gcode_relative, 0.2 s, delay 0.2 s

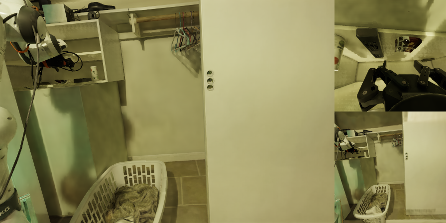R 711 -429 910, 65 -45 -61, 61 79 7, 87. Camera -591 -78 833, 70 -68 -22, -71 -70 -9

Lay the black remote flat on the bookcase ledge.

G91 G1 X-11.2 Y-9.7 Z-1.5 A-0.4 B0.3 C-1.0 S80.1
